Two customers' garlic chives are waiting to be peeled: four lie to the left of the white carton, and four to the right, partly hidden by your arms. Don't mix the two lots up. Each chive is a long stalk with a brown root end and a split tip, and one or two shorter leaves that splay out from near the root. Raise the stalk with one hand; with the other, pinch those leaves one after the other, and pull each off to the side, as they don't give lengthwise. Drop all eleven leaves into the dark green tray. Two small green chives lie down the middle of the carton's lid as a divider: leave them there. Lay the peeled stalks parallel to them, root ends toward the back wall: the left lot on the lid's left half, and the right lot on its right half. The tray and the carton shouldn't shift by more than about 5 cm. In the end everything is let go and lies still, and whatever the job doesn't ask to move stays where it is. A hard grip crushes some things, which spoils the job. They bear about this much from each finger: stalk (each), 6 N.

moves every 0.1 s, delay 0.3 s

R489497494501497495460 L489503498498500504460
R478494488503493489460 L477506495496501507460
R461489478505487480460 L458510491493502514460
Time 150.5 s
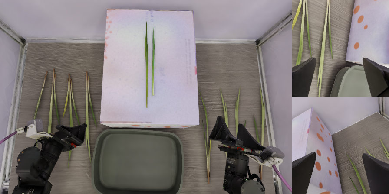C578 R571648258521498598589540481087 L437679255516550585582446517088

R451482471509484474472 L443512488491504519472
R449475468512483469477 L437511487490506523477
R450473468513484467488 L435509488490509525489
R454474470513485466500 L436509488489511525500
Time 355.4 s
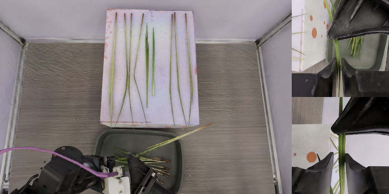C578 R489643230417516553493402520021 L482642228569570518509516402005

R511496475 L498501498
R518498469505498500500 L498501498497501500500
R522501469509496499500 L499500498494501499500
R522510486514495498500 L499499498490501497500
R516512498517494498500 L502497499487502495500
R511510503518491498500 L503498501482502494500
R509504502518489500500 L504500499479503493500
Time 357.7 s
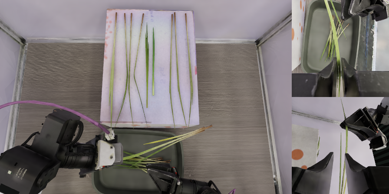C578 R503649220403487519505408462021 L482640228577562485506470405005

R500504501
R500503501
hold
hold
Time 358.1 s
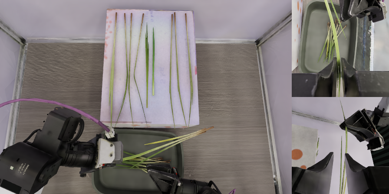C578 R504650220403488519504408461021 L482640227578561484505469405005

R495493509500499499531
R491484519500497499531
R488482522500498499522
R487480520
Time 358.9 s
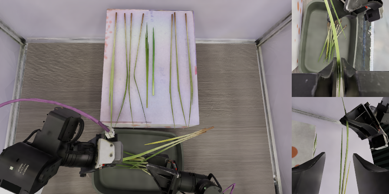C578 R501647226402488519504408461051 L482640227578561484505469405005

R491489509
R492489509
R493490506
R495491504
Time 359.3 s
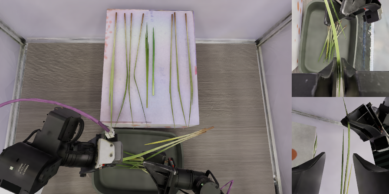C578 R499646228402489518503408461051 L482640227578561484505469405005

R496492503
R497492503
R496492503
R496492503
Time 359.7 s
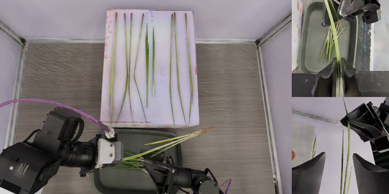C578 R499646229402489518503408461051 L482640227578561484505469405005

R497493502
R498497502
hold
hold
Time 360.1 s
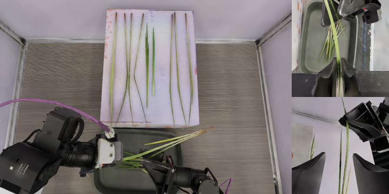C578 R498644230402488518504408461051 L482640227578561484505469405005

hold
hold
hold
R499500498500499501460
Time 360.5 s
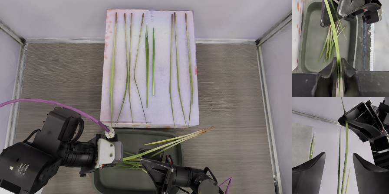C578 R498644230402489517504408461051 L482640227578561484505469405005

R499500497500499501460
R499500497500500501465
R500503499499501500490 L501499499
R499505500498501499493 L501499499
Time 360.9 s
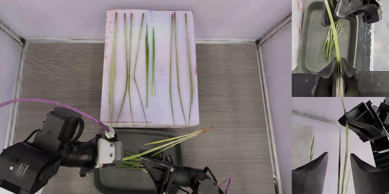C578 R498644230402488516505408461016 L482640228577562485506470405006

R499507500 L501499499
R500511497499499496500 L501499499
R501515494500497494500 L501499499
R505532484496499494500 L501499499
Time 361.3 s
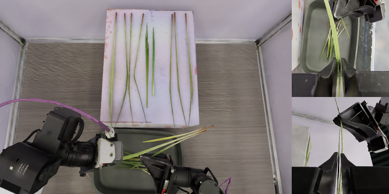C578 R498643229402487516506409460005 L482640228577562485506470405006

R510548475491500494500 L502499498
R502558475480505493500 L502499498
R492549481473509494500 L502499498
R485531492470515496500
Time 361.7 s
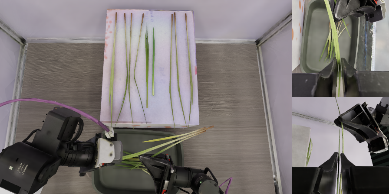C578 R498649227402491516502407463005 L482640228577562485506471405006

R486531500466519496500
R487533506463522494500
R486531509462523495500
R485531510461523494500
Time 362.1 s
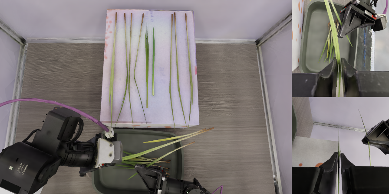C578 R493664218402506520492401491005 L482640228578561485505470405006

R486537508460523493500
R486540506459522493500
R486540503459521493500
R485540500459520494500
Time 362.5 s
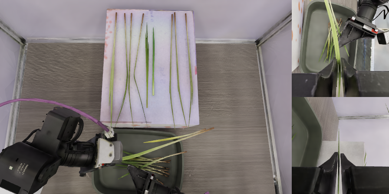C578 R486673218408523532487405529005 L482640228578561485505470405006

R484539497460519494500
R485536495463517495500
R485533494466515496500
R489526494473513497500
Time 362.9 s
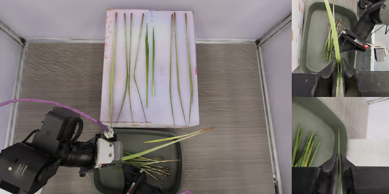C578 R479685217418546535489428568005 L482640228578561485505470405006

R491519494479510498500
R494509495486506500500
R495502496492503502500
R496497497496501502500
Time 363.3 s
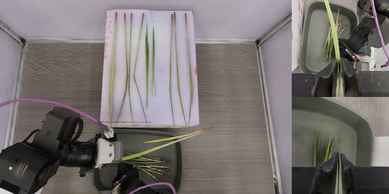C578 R476694216426559532495448585005 L482640228578561485505470405006

R495495498499500503500
R494494499500499503500
R493493500501499503500
R493493500501499503500
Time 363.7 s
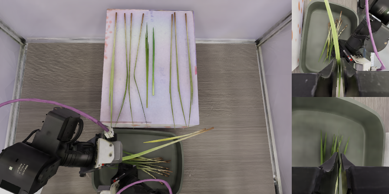C578 R477696216428562531497453588005 L482640228578561485505470405006

R494493500501499503500
R495495500
R497497500
R497497500
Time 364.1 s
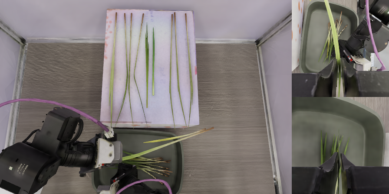C578 R476695216427561531498453588005 L482640228578561485505470405006

R498497500
hold
hold
hold
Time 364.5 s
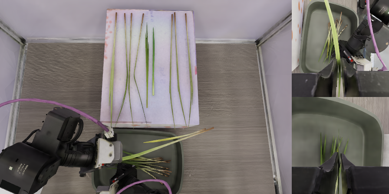C578 R475694216426560531498452588005 L482640228578561485505470405006

hold
R501500500500500500540
R501501500500500500540
R501501500500500500538
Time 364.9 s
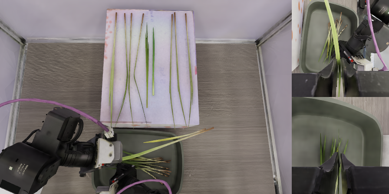C578 R475694216426560531498452588004 L482640228578561485505470405006

R501501500500500500510
R501501500500500500506
hold
hold
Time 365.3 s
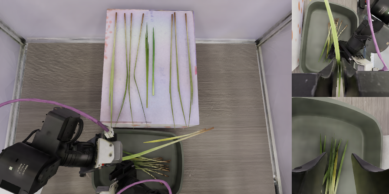C578 R475694216426559531498452588051 L482640228578561485505470405006

R501502500
R508493493499499499500
R515484485498499499500
R527468472496498499500 L499505503506501501500
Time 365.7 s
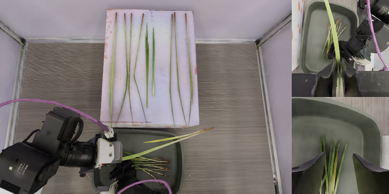C578 R475694216425559531498452588051 L482640228578561485505470405006

R539454460494497499500 L498509505513502502500
R549448455492497498500 L498514508524504504500
R556451455491497496500 L499514511535506505500
R563458464489497492500 L501511514543509505500
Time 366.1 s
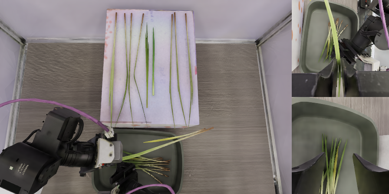C578 R478684210423556529498452588051 L481642228577562486506471405006

R566459473489498490500 L501508518547509505500
R566452486489498490500 L502503523548509506500
R568449495489498491500 L503501524549508506500
R567451505488496491500 L504497524549508506500
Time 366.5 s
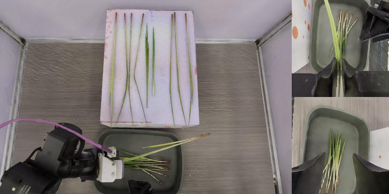C578 R494660198419554521495457590051 L480648226573569503499505400006

R564454508487493490500 L504494523550507506500
R545460520484488490500 L504490524550507506500
R526465529480484491500 L504487524550507506500
R501482538477481492500 L504486524546505505500
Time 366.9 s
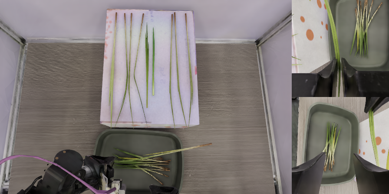C578 R510640204419554522500462592051 L480651227570569521489539409006

R484498541474479494500 L504484523543504504500
R480519522478482496500 L504483521535503502500
R484523504485486499500 L504481519529502501500
R494522486491491500500 L505481517521501500500
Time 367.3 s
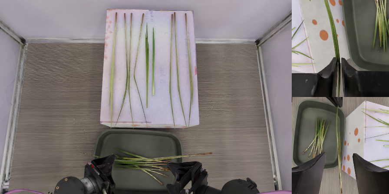C578 R513627225421560509492475596051 L480653228568561540478569431006

R497519483494493501500 L506483514515501500500
R498522486495495501500 L505486511510500499500
R498518489498496502500 L505489508508500499500
R498511491499497503500 L504491507506500499500
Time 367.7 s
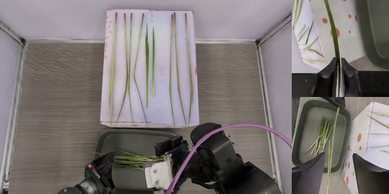C578 R508635229422563495483486598051 L480651231568554549475581446006

R497507491500497503500 L504492506505500499500
R498505490500497503500 L503493505504500499500
R499505488499497502500 L503495504
R501503488498498502500 L502498503
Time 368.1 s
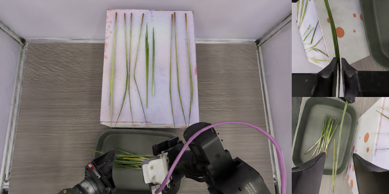C578 R508641228422563494482487598051 L480650232569552551475583450006

R501500488498498501500 L502500501
R501499489498498501500
R501499489497498501500
R502500489497498501500
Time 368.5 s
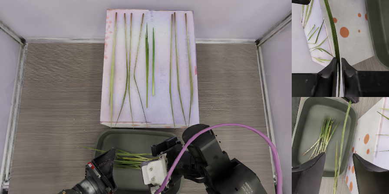C578 R507642228422562494482486597051 L481648233569549553476585452006

R502500489497498501500
R502500490497498500500
R502500492
R502501494
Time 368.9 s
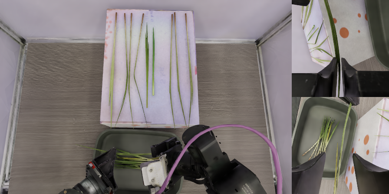C578 R507642227421561494481486597051 L481649233569550553476584452006

R502502496
R501501497
hold
hold
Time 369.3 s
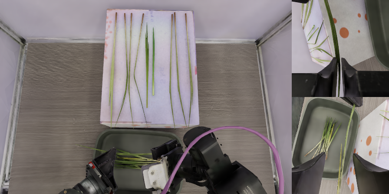C578 R508642226421561492480487597051 L481649233569550553476584452006

hold
hold
R500499502
R500499502
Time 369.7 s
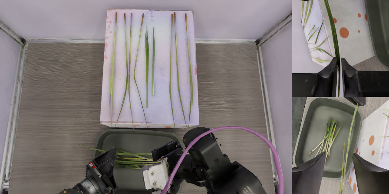C578 R508642225422561491480489597051 L481649233569550553476584452006

R500499502
R500499502
R500499502
R500499502
R499496505500501500460
R499493508500501500460
R499494508500501500465
R500501506499501499492
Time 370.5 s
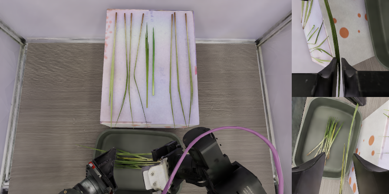C578 R508642225422561491479488597041 L481649233569550553476584452006

R501507503
R501507503
R501502501497499501500
R501497499497498504500
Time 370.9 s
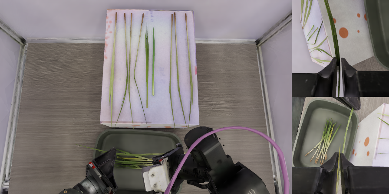C578 R507639226421561492479486597002 L481649233569550553475584452006

R512483488499499504500
R523469478502501502500
R545475467508504499500 L507496507496495498500
R564484457514507498500 L515492514492490495500
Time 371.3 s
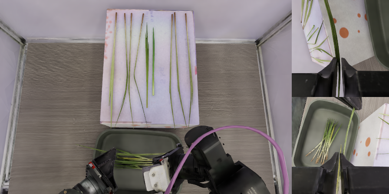C578 R508638225420559490479488597002 L481649233569550553476584452006

R556517459517510495500 L527487526485482491500
R538547466517512491500 L533484533479475487500
R494566489514509491500 L534485537475470485500
R463569514512510493500 L532484536473467484500
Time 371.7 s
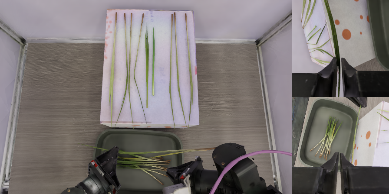C578 R523632215419558502485477596002 L486646236568551553480582446006

R443564532511512496500 L528489531471466483500
R436560540512515499500 L524494527470466483500
R435555540513516501500 L520500522469466483500
R434549537515516504500 L517504519469466483500
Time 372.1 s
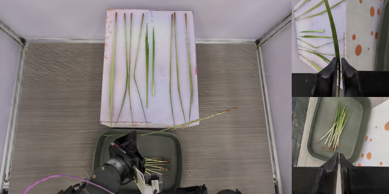C578 R519654204426567505479470593002 L500639249561554558508568428006

R433547535515515506500 L515506516470466482500
R433549533514515506500 L512508514471466481500
R439544530513514506500 L509509512473466478500
R444537528512513507500 L507509512474466477500
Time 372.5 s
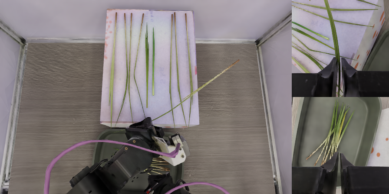C578 R500675210431571513482466592002 L509635258554559560541543420006

R456524524511511508500 L506508512477466475500
R465514521510510508500 L506506515479465473500
R476501517508509508500 L505507516482465472500
R484493514507507508500 L505505517484464471500
